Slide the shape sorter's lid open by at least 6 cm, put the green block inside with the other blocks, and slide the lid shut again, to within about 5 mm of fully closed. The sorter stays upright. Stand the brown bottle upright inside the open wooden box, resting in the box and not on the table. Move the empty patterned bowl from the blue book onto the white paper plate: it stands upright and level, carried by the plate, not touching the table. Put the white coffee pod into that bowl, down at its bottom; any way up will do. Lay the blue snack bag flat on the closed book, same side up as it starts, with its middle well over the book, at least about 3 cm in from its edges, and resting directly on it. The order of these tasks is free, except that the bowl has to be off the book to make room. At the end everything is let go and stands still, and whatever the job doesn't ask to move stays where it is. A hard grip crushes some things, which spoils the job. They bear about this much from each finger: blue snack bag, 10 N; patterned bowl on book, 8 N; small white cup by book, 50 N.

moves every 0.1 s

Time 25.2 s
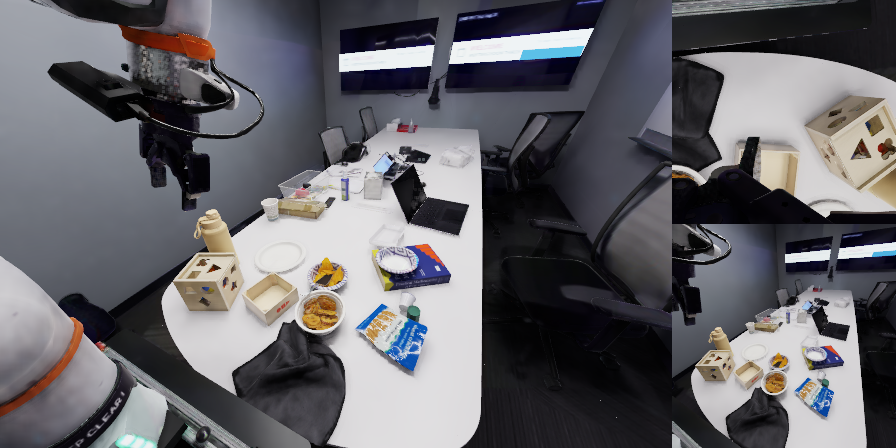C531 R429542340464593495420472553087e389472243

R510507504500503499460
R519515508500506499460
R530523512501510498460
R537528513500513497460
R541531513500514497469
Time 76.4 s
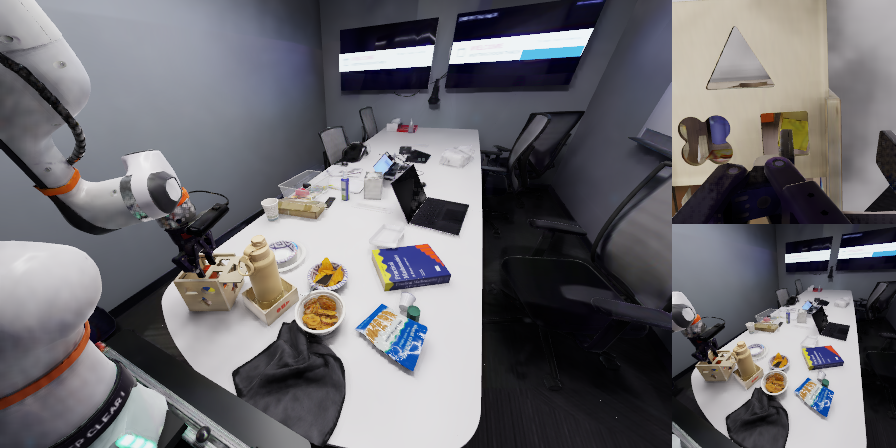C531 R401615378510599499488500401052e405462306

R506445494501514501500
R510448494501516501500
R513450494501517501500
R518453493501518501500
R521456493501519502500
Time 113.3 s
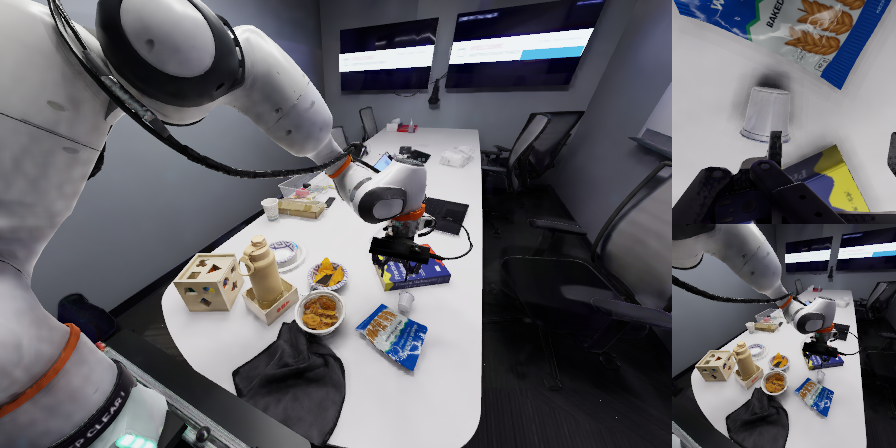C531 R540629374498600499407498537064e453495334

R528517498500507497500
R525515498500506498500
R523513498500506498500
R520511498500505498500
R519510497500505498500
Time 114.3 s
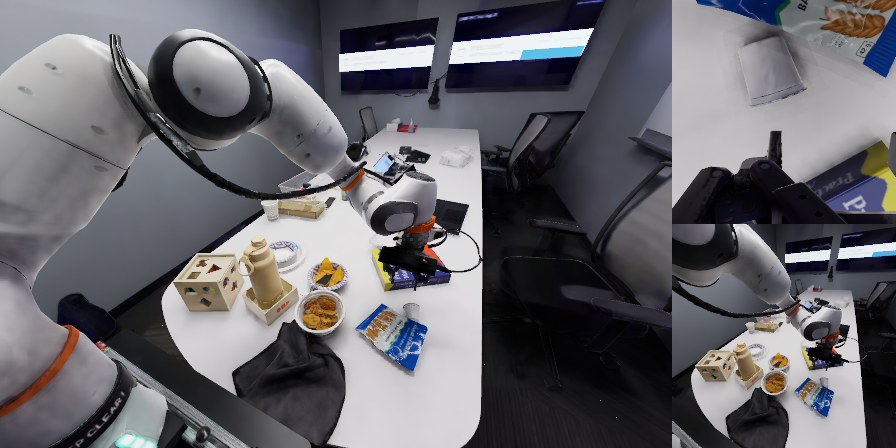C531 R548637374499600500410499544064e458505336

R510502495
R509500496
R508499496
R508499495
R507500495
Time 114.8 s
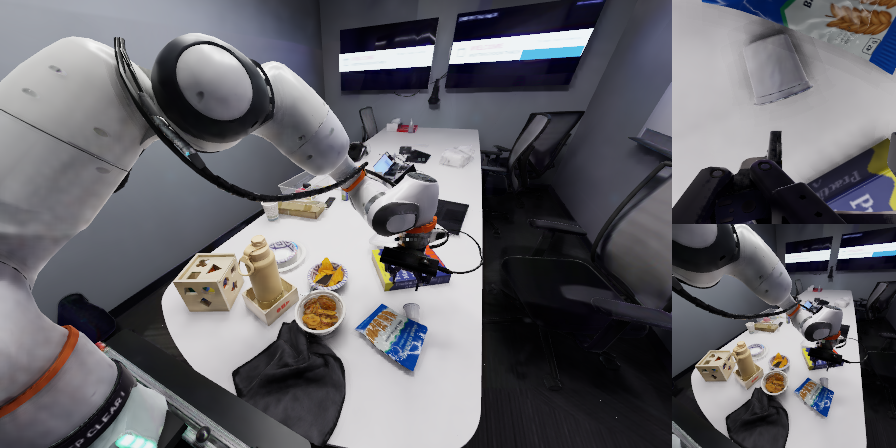C531 R549637374499600500411499546064e459505336

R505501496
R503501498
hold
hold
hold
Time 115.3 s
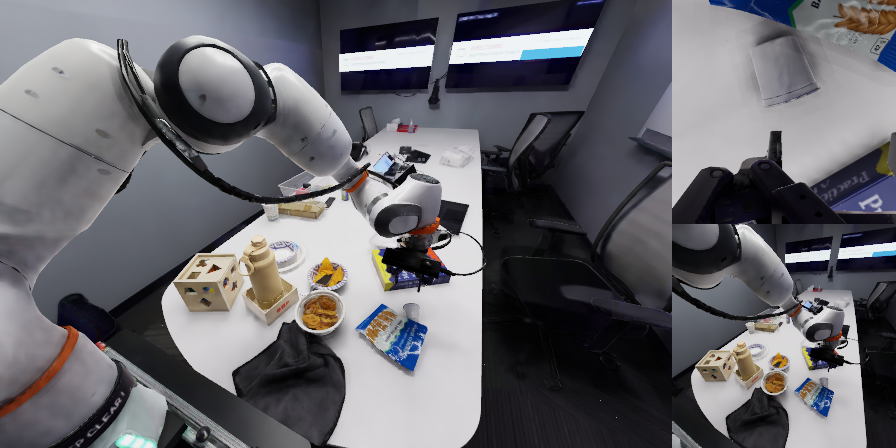C531 R550638374499600500412499547064e460506335

hold
hold
R500499498
R503505488499495500494
R506511479500491500494
R509517470500487500494
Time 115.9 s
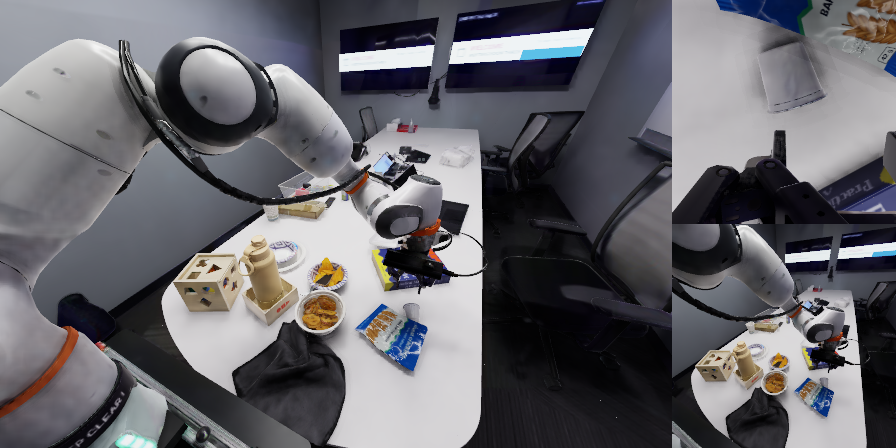C531 R551639371499600499410500543058e460507335

R511520466501485500500
R509516474501488499500
R504509486501492499500
R500513496501494498500
R498518502501495498500
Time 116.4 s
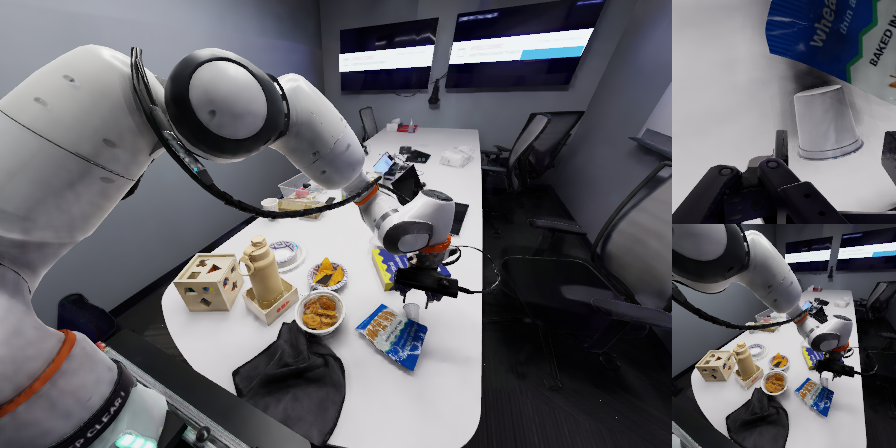C531 R554644363498600499406499535058e464509332

R498519502501496498500
R499521499501497499500
R501519498501497499500
R503516499502497499500
R505514500502498498500
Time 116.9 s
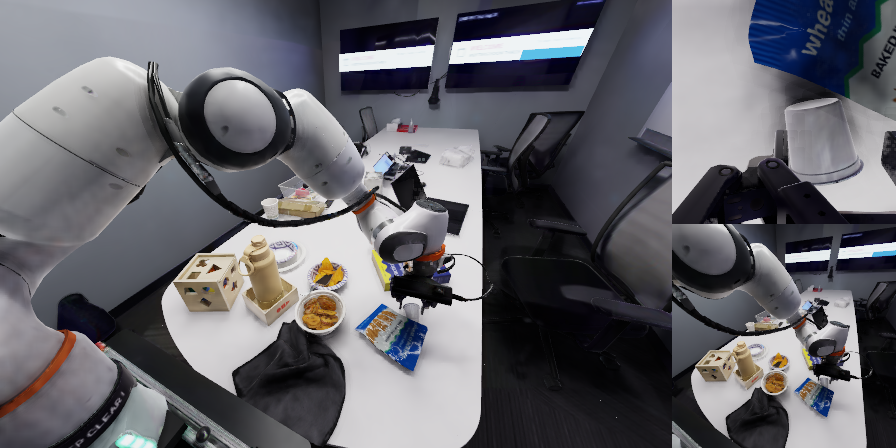C531 R552651363498600498406499534058e465512333

R505510501502498498500
R504509501502498498500
R504509502502498498500
R503510501502498499500
R503510501502498499500
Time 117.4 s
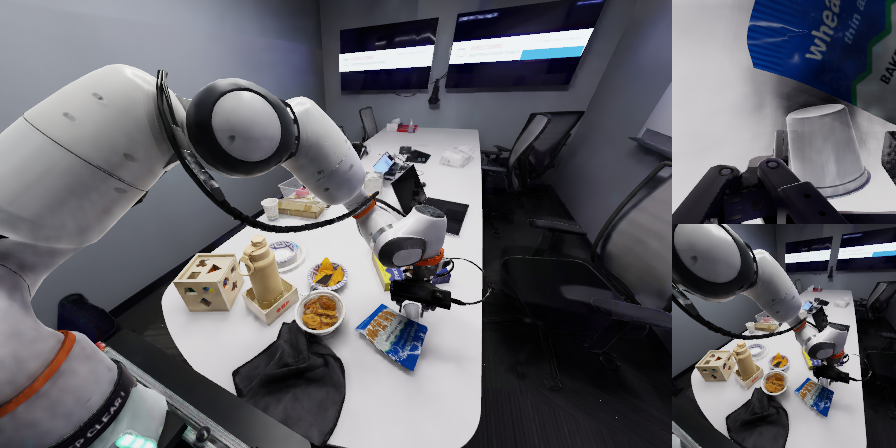C531 R552654363499600498406499534058e466515333

R504508501502498499500
R504505501502498498500
R504503502502498498500
R504502502502498498500
R503501501502498499500
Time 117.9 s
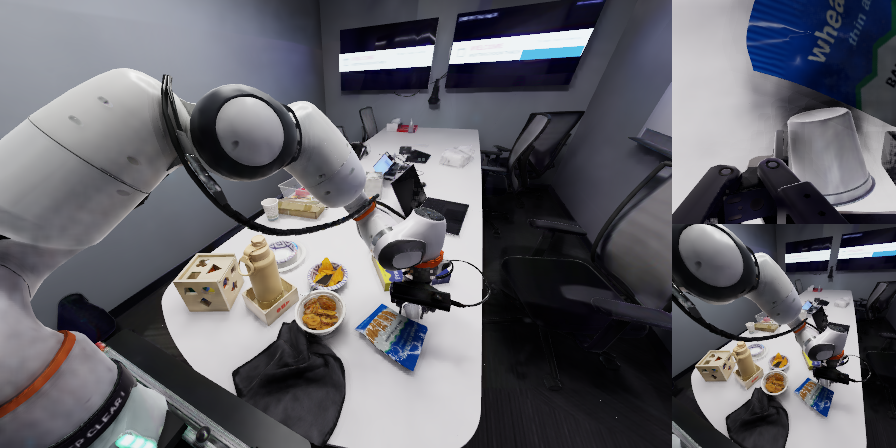C531 R552656363499600498406500534058e467516333

R503501501502498499500
R503501501
R502501501
hold
hold
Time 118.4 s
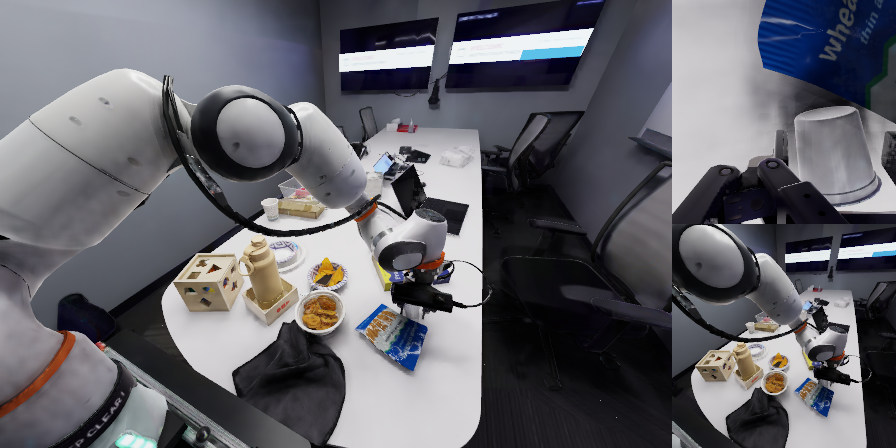C531 R553656363500600500405500532058e467516333

hold
hold
hold
hold
hold
R499500500500500500460
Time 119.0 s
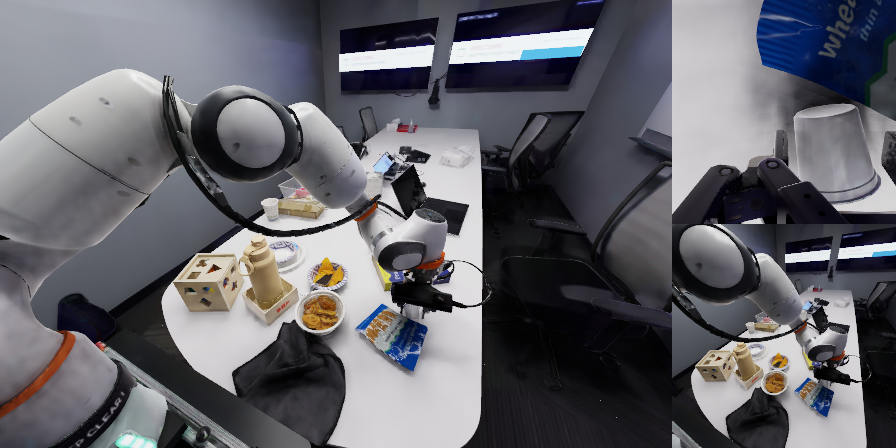C531 R553656363500600500405500532056e467516333

R499500500500500500460
R499500500500500500460
R499500499500500500460
R499500499500500500460
R499500499500500500460
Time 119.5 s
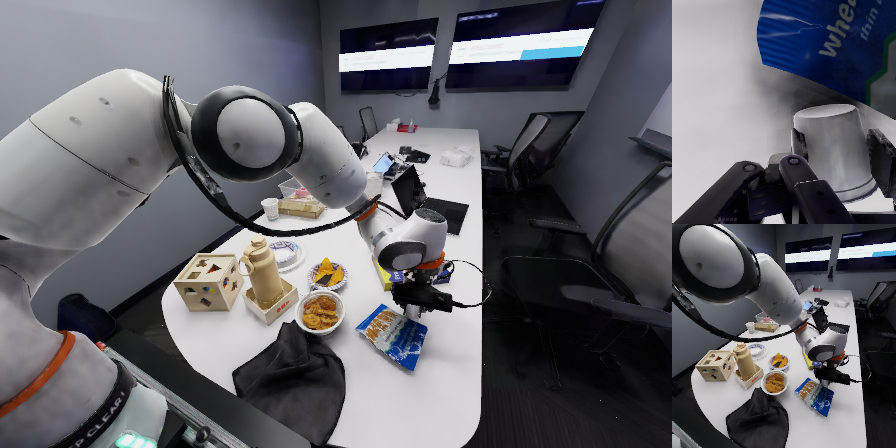C531 R553656363500600500405500532039e467516332

R499500499500500500460
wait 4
R501488501
R502475502
R502461503
R502448503
R493442504499501501490
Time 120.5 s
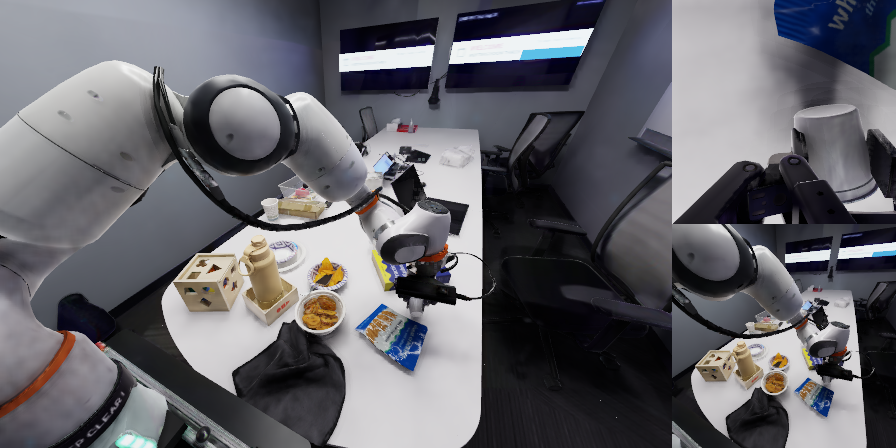C531 R555651365502600502405501532039e466514332

R483441504498502502490
R470448508497503502490
R460455511496504503490
R453464514495504503490
R450471515495504502490
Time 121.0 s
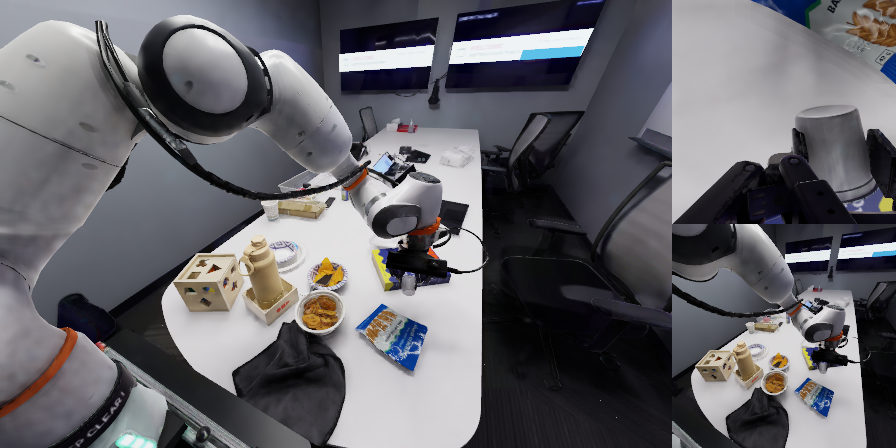C531 R548634373501600504406500533039e459501333

R449476515496504502490
R450479514496504501490
R453482513496504500490
R455484514496505499490
R455486514497505499490
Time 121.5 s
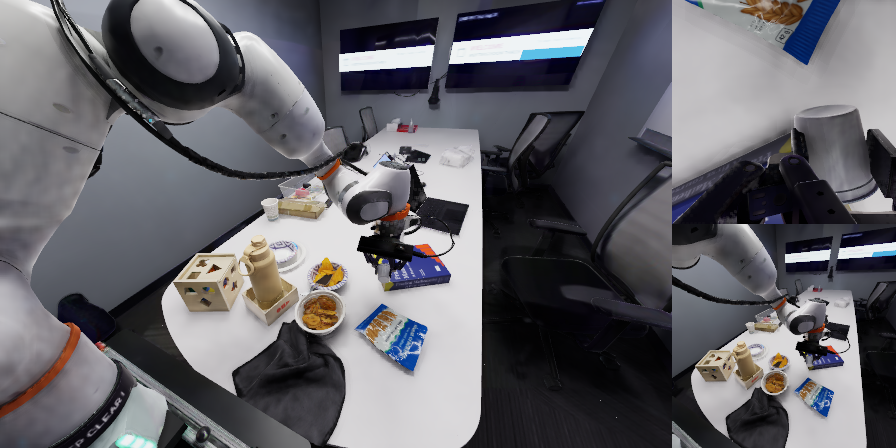C531 R532631383499600502407498536039e450495336

R456488515497504499490
R456489515497504499490
R457490516497504499490
R457490517497504499490
R458490518497504499490
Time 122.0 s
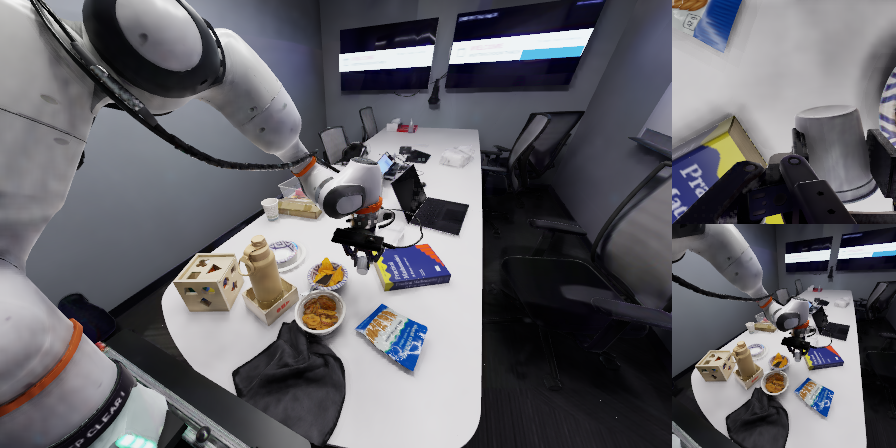C531 R516631393498600502408498538039e442492339

R458490518498504498490
R458490518498504498490
R458491518498504499490
R457491518498504499490
R458491519498504499490
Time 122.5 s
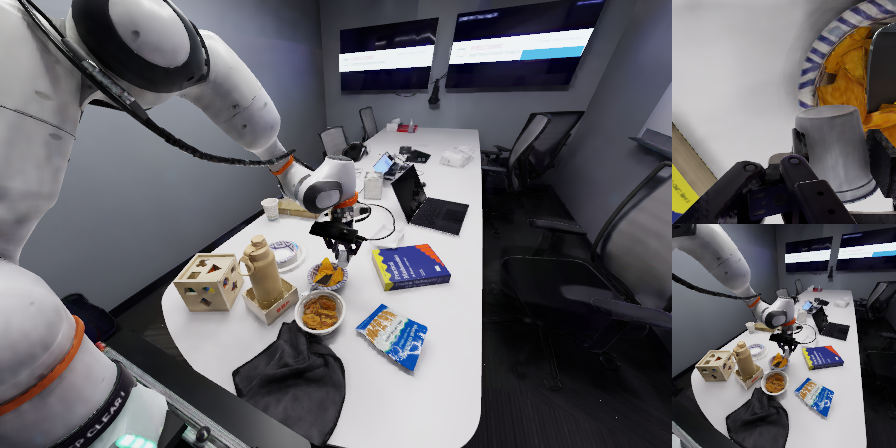C531 R501631403499600501409498541039e435490342

R458491519498504498490
R459491519498504498490
R459492520499504499490
R459492520499504499490
R460492520499504499490
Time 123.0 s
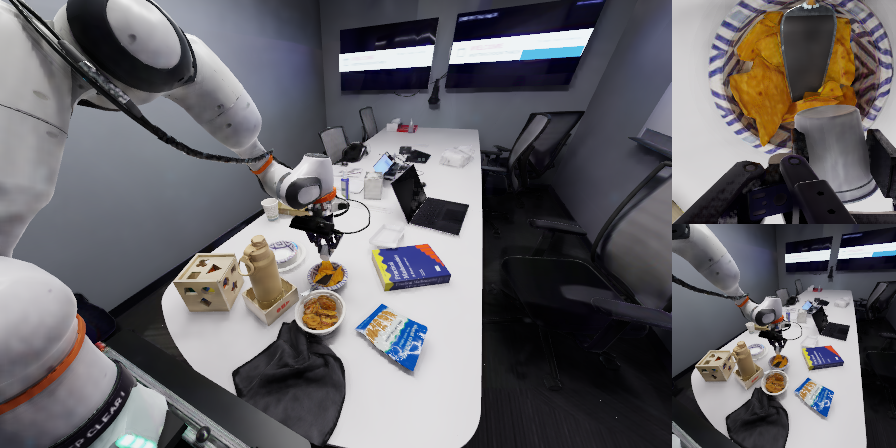C531 R485632413498600501410498543039e428490345

R460492519498504498490
R460492520498504498490
R460492521498504498490
R461493522498504498490
R462494523499504498490
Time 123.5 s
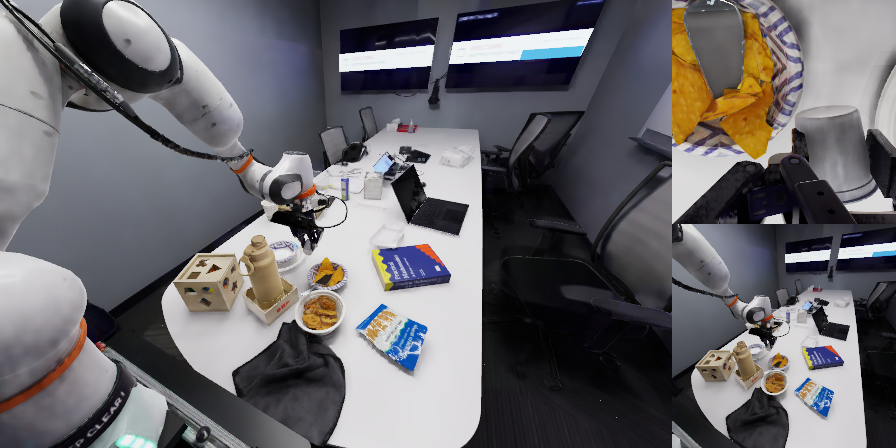C531 R469632422499600501411498545039e421490347

R463494525499504498490
R464496526499504498490
R465498526498504498490
R466502527498504498490
R466505527497504498490
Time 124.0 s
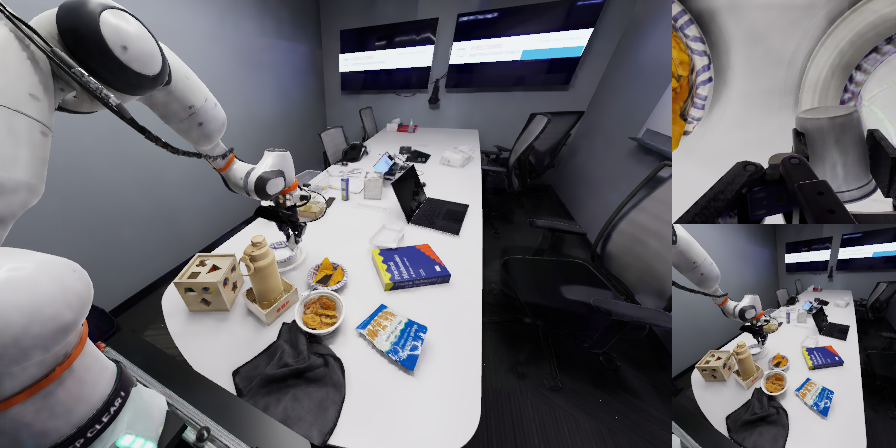C531 R453631431498600503412497548039e414491349

R466508527497504498490
R466510527497504498490
R467514526496504498490
R468517525496504498490
R474523522496504498490
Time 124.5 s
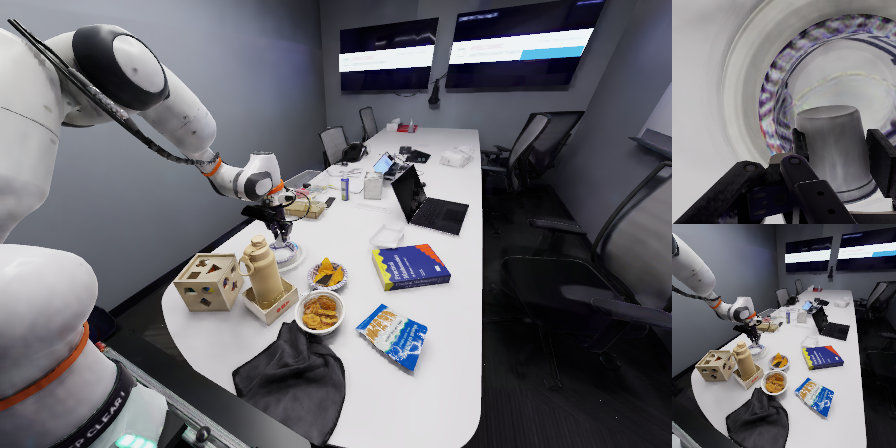C531 R439636441498600503414497550039e409496353

R480527518496504498490
R490530512497504498490
R498530508497503498490
R503521506498503498490
R504518506499502498490
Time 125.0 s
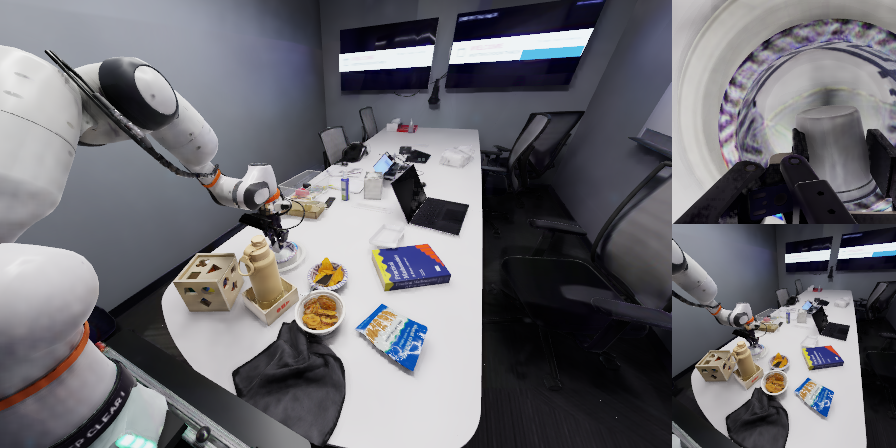C531 R435646443499600500414499551039e407504357

R503515507
R502514506
R502510506
R502509506
R502508506
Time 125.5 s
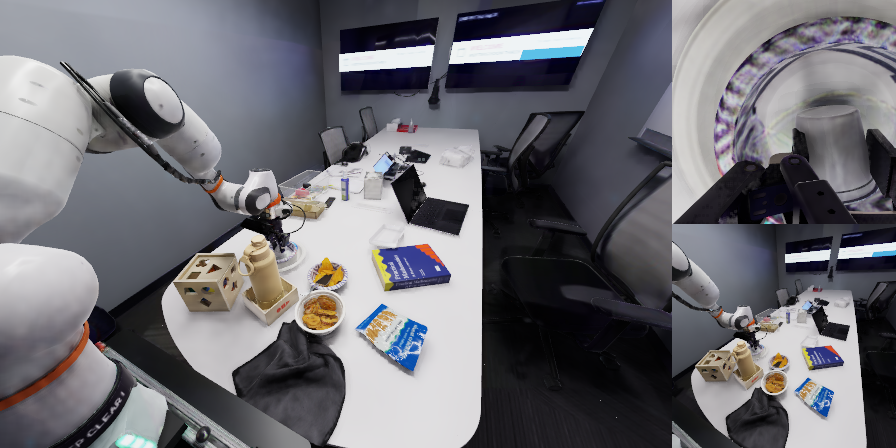C531 R435650443500600500414500551039e407508359

R501509506
R501509505
R501510505
R501507505
R501504506
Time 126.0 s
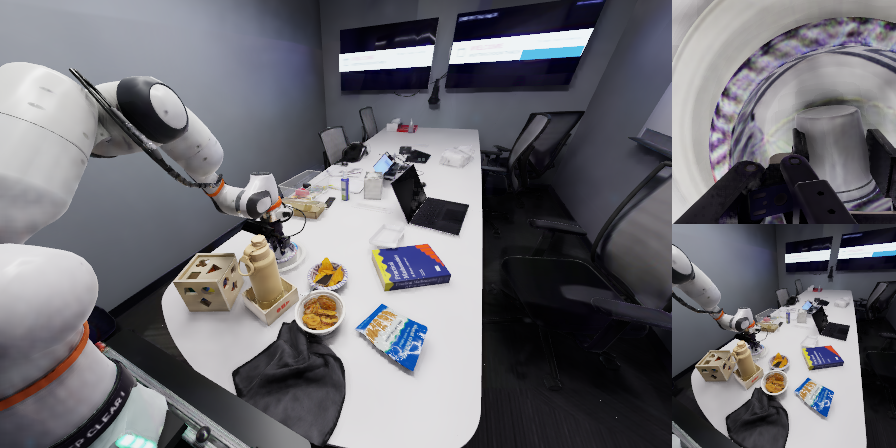C531 R435654443500600500414500551039e408510360

R501502506
R501500506
R501500505
R501500504
R501500503
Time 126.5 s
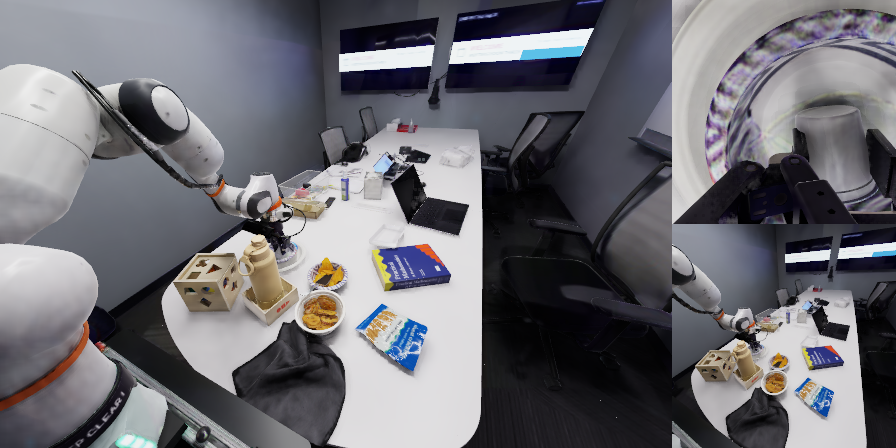C531 R435654444500600501415500552038e408511360

R501500502
hold
hold
R500500498
R500500498
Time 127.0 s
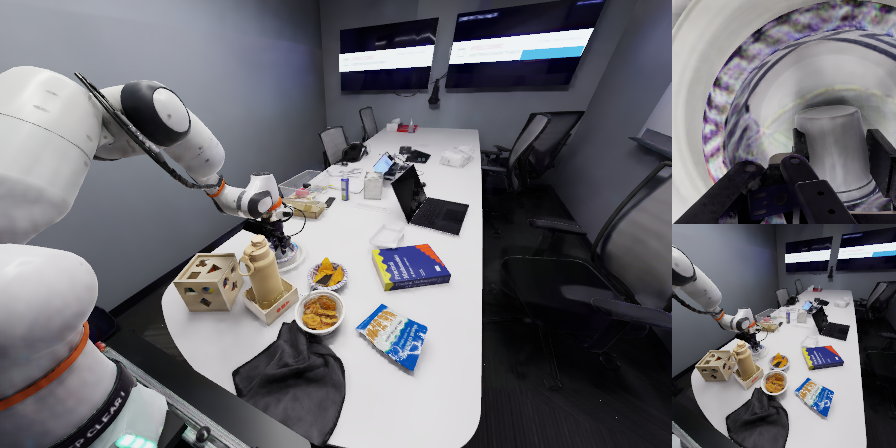C531 R435654445501600501415500553038e408511361

R500499498
hold
hold
hold
hold
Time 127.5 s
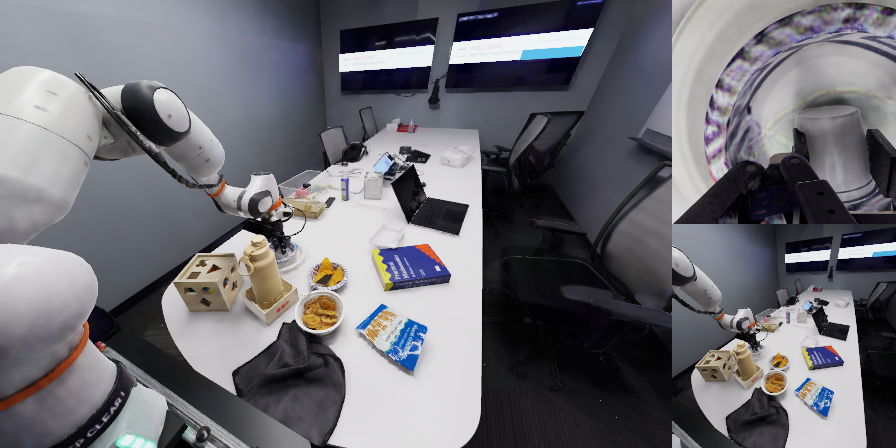C531 R435654444500600500415500553038e408511361

R499499499500500501518
R499499499500500501518
R500499500500500500518
R500499500500500500513
hold
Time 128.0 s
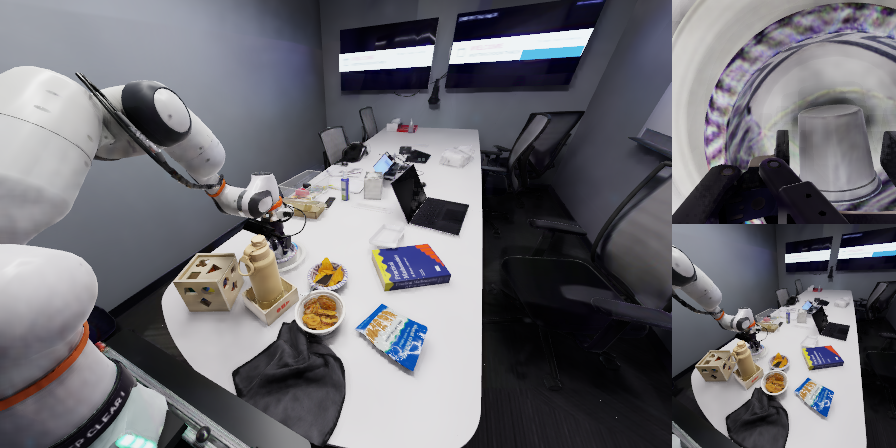C531 R435654445500600500415500553056e408511360

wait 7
R499487498
R499475497
R501462494
R504453489499501500500
R515455478
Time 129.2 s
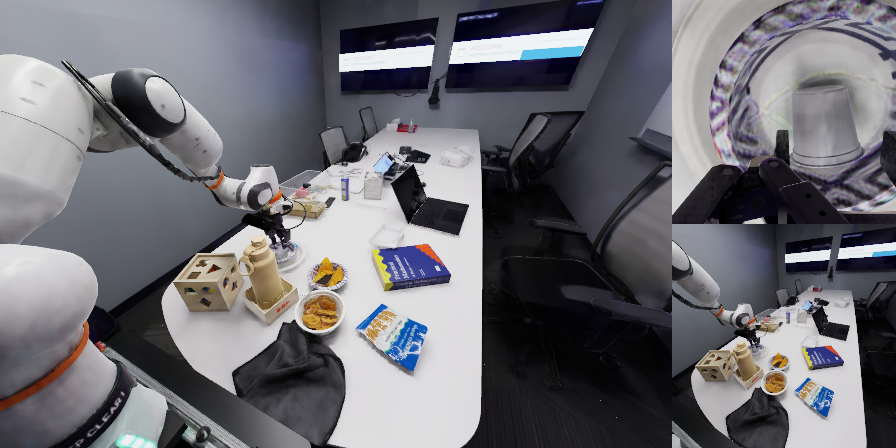C531 R436645446499600501415499553056e409506358

R523462470499502499500
R531471463499503499500
R534479460
R536483460
R537485462500501500500
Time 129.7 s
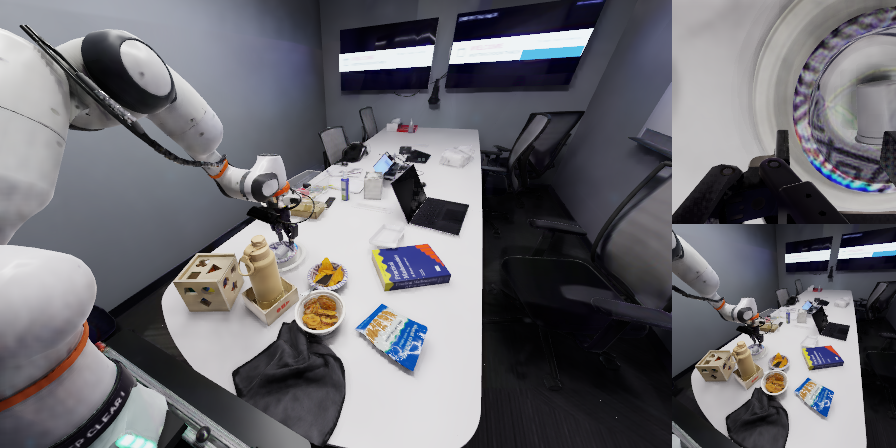C531 R448636436500600499418500557056e412496353

R538486463
R537487465
R537487465502500499500
R536487466
R535487465502500499500
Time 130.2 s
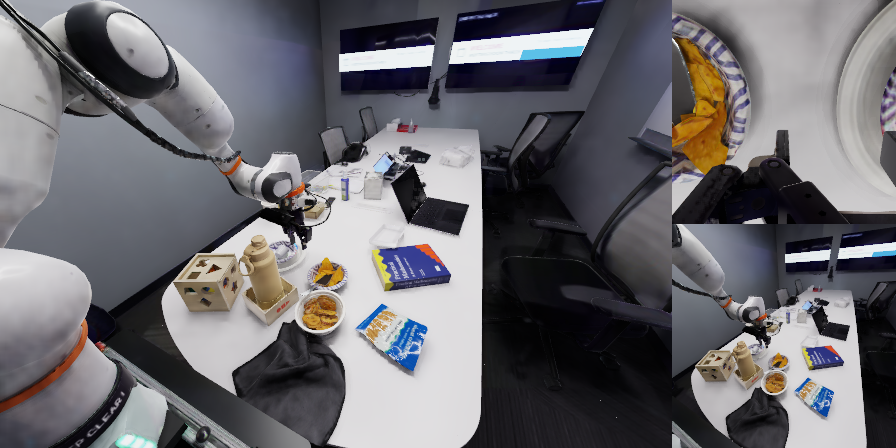C531 R462633424499600498420501559056e418491348

R534487465502500499500
R534487464502501499500
R533488463
R531488462503500499500
R530488461503500499500
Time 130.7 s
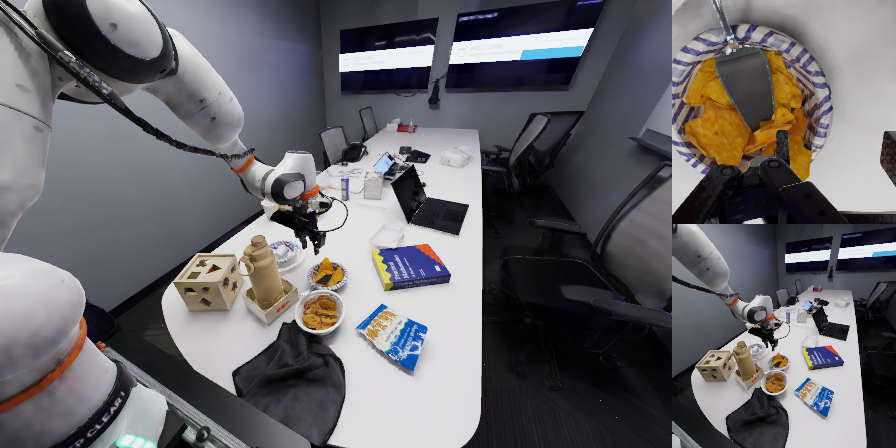C531 R475630412499600497421501562056e423486343

R529487460503501499500
R528487459503501499500
R526486459503501498500
R525486458503501498500
R523487457503500498500
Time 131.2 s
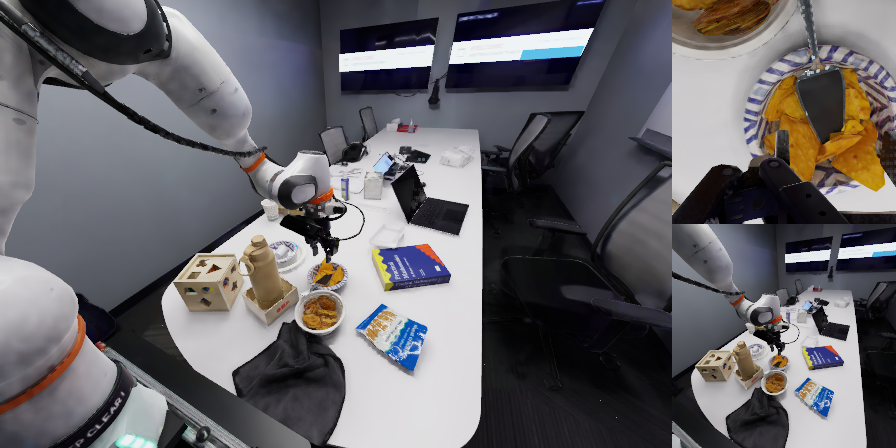C531 R486627398499600498423501564056e427482337

R522487456503500499500
R521487455503500499500
R521488455503501499500
R522490456503501498500
R522492456503501498500
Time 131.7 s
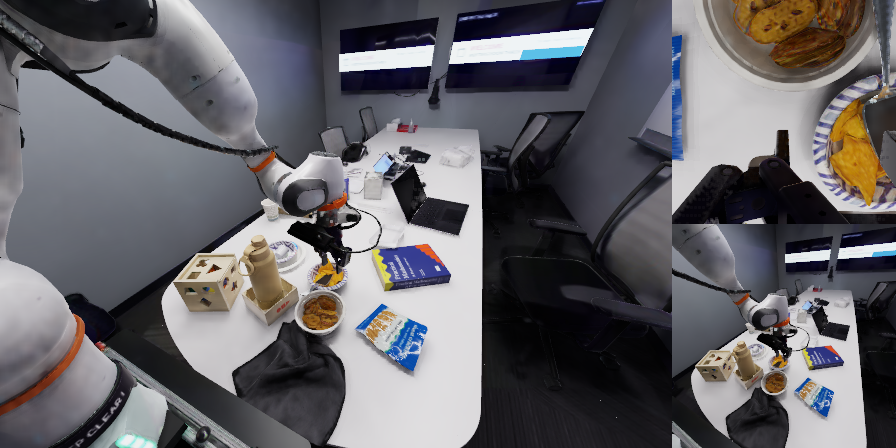C531 R494624382498600498425500566056e431478330

R523495457502501498500
R524498457502501498500
R525501459503501498500
R526503459503501498500
R526505460503501498500
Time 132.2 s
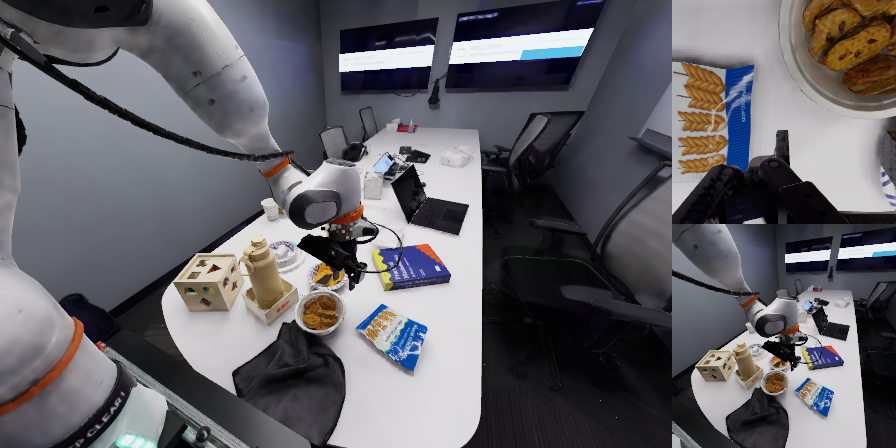C531 R503625366498600497427500568056e435476326

R527507462503501498500
R527510464503501498500
R528513465503501497500
R529518466502502497500
R530521467502502497500
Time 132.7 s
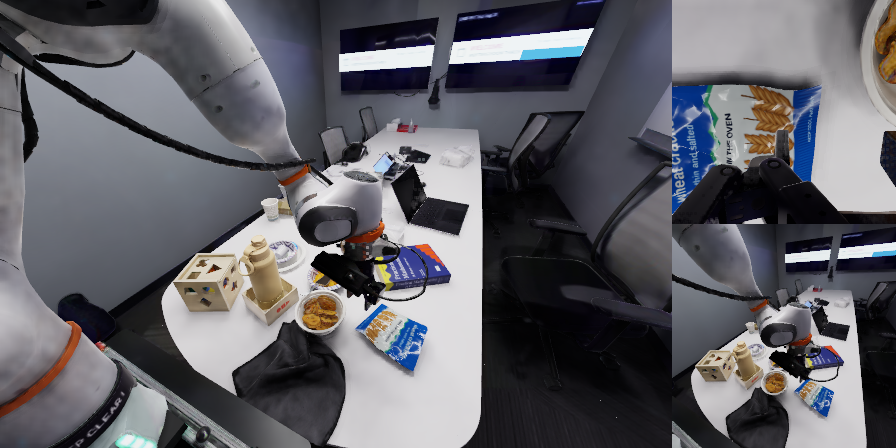C531 R512628351498600498428499570056e441477323

R523518477502501497500
R523518482502500497500
R523516486502500497500
R523515487502500497500
R521514489501500497500
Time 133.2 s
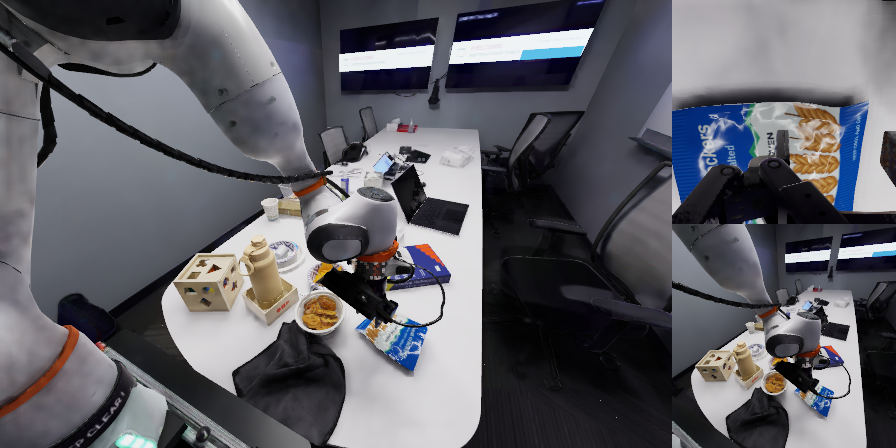C531 R517633343497600499429499571056e446480322

R520513490501500497500
R518512493501500497500
R517511494502500497500
R516511495502500497500
R516510494501500497500
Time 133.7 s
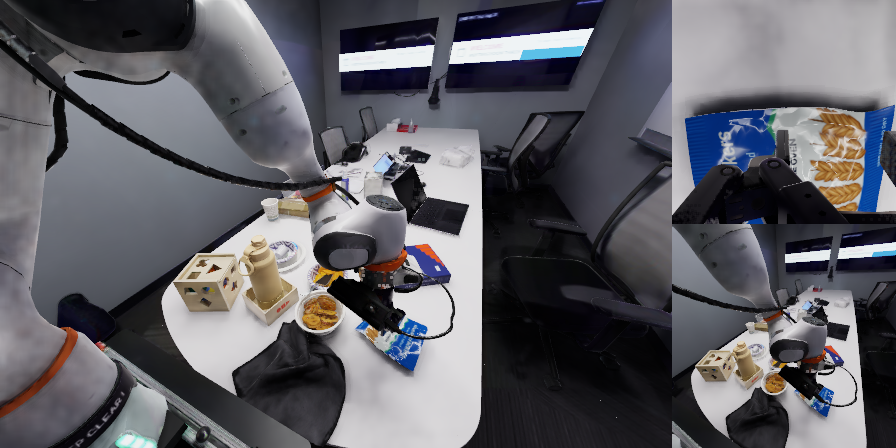C531 R520635340497600499430499571056e450482322

R516510494501500497500
R515510495501500497500
R514509496501500497500
R512507498501500497500
R511506499502500497500
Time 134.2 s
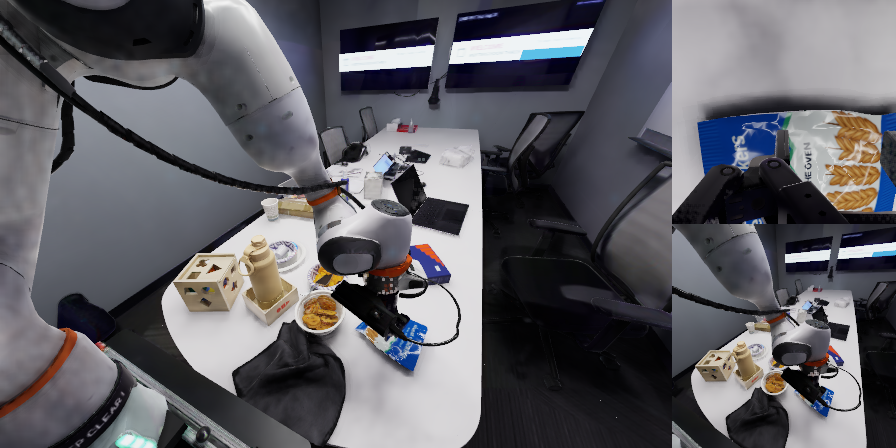C531 R522637338497600498430499572056e451483322

R510505500502500497500
R509505500502500497500
R509504500501500497500
R509504500501499497500
R507504500
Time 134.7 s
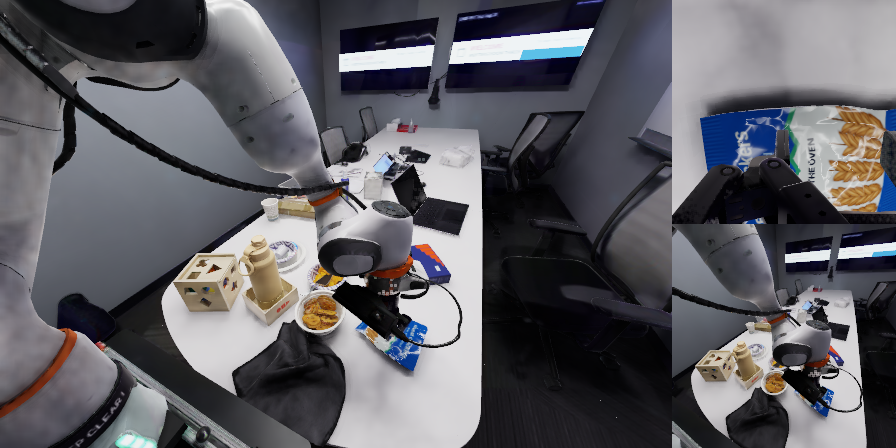C531 R524637338499600499430499572056e452484322

R505504500
R503503500
hold
hold
hold
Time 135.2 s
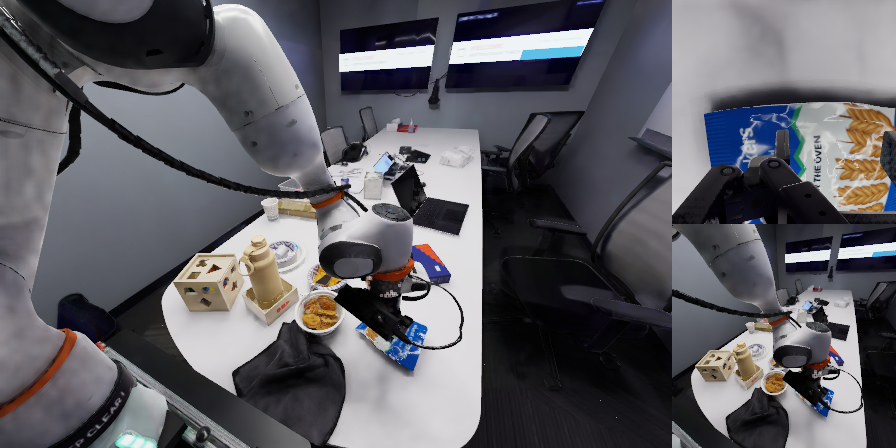C531 R525638338500600500430500571056e453485322

hold
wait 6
R492505496500500500531
R485512492500500500531
R479521487500500500529
R476528484500500500520
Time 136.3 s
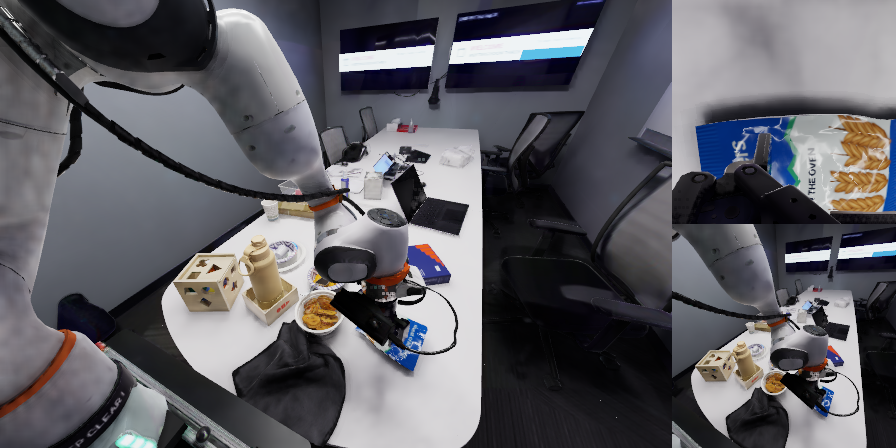C531 R522641337499600500430499571080e454486322

R480534485499499500511
R485538488
R492538492
R496538496
R501536498
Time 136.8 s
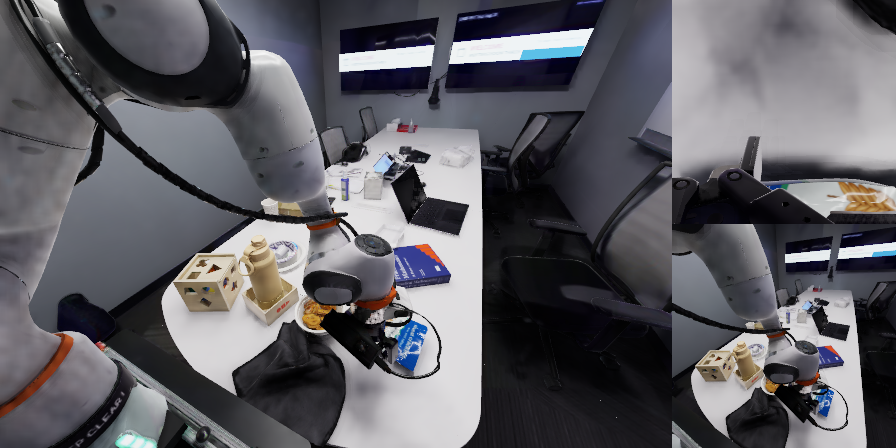C531 R516654333499600500429499571087e459492322

R504535500
R505525501
R505517501
R505509501
R504504501
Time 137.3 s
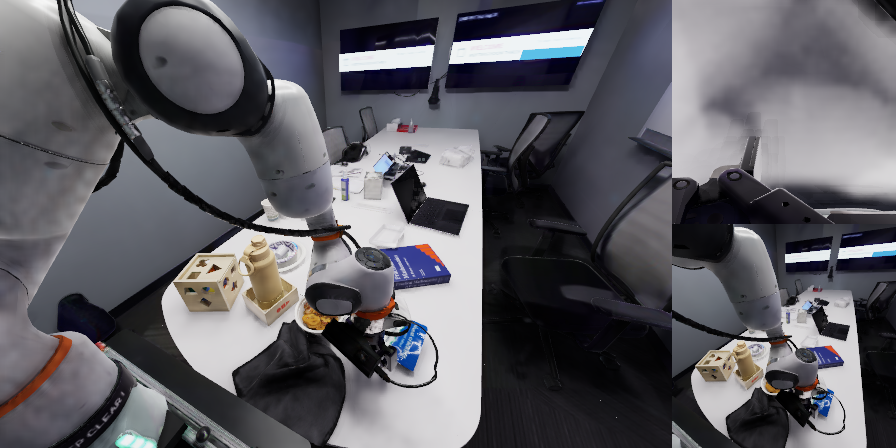C531 R516660333499600499429500571087e464498323

R507502504
R510502508
R517502515
R522503521
R525504527499501501500
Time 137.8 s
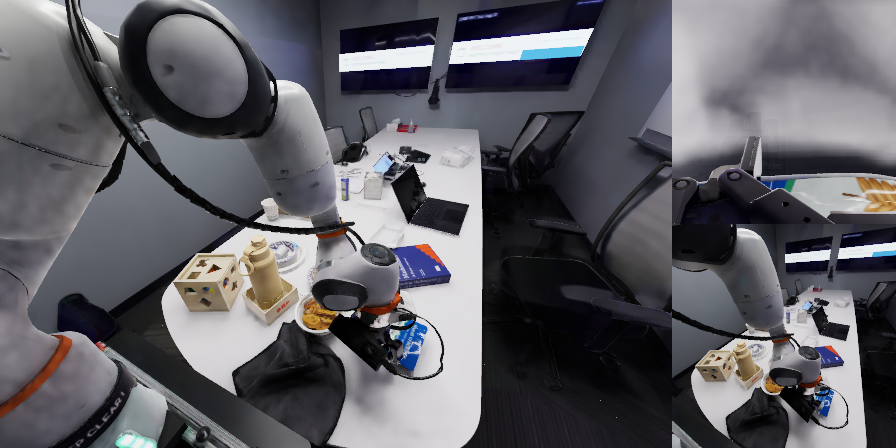C531 R521660338501600501429499570087e464499325

R528505529
R526505530498507501500
R523506529497512501500
R520506527497516501500
R518506525497517501500
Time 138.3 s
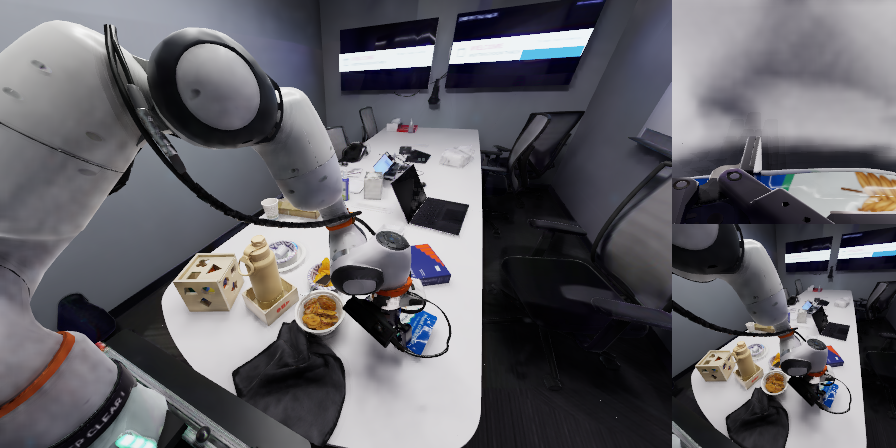C531 R530660350501600503437498577087e463504330

R518506524497518501500
R519505523497518501500
R521505522497519501500
R522505522497519501500
R524505521497519501500
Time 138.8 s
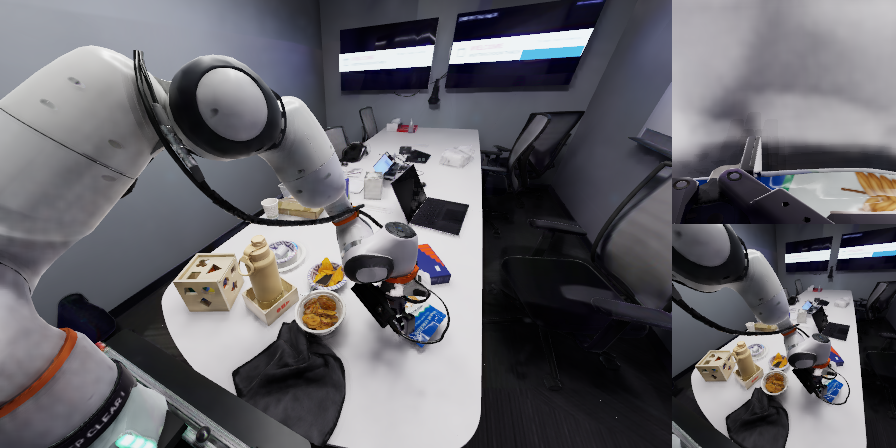C531 R537660359501600502455498589087e462510335

R525505521497519501500
R523505519497517501500
R522505517497516501500
R515505511497511501500
R509505505497507501500
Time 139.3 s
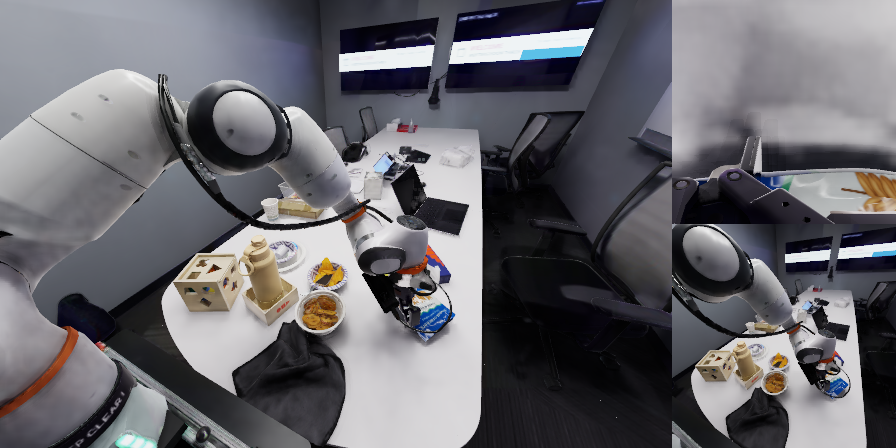C531 R545660365501600502471498596087e462515338

R501494499497504501500
R495482494497503501500
R498469490498503501500
R501458488498503502500
R503450485498503503500
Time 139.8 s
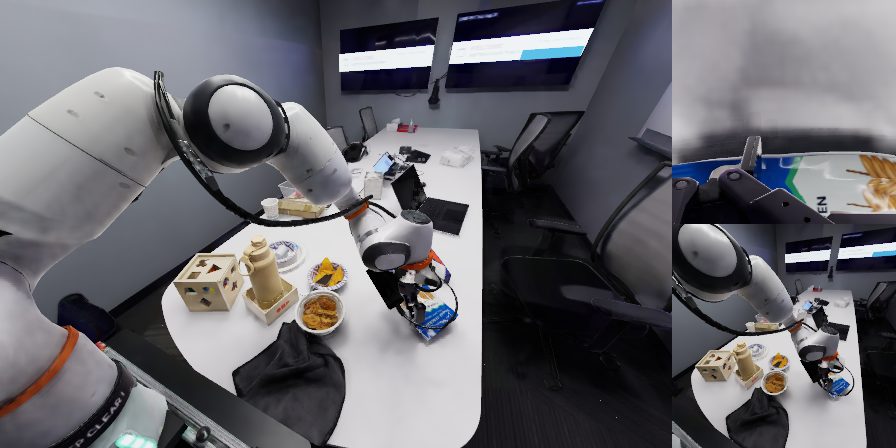C531 R548655364502600502472499596087e461514338

R504447483498502503500
R504450482497502503500
R502454481497501503500
R496468484497500503500
R492480487497500502500
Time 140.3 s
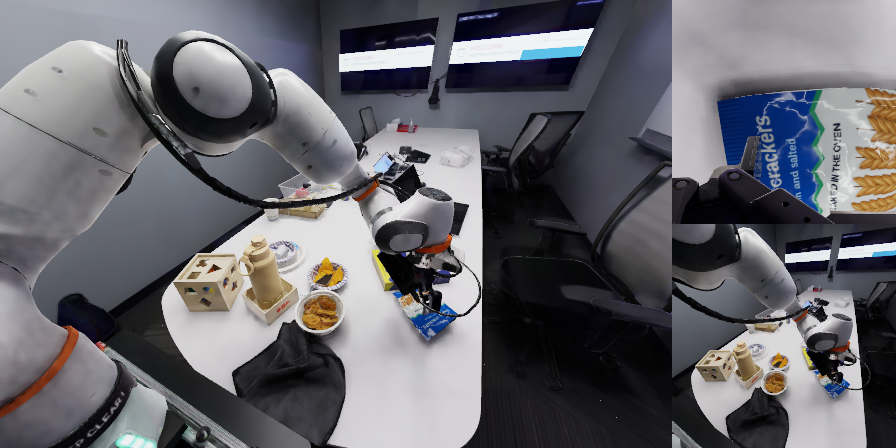C531 R554640361502600503474498597087e460506335

R488490490497500502500
R487495491496499503500
R488495492496499502500
R489495493496499502500
R491494495497500502500
